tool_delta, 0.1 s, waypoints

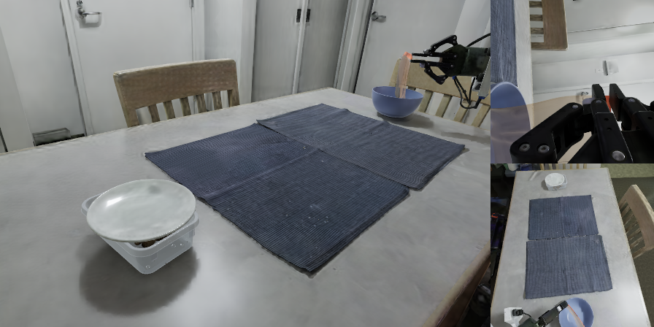R 486 127 937, -96 2 29, 0 -100 8, 13. Camera 314, 2 46 89, 100 -5 0

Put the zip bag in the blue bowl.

R489501505501500499487
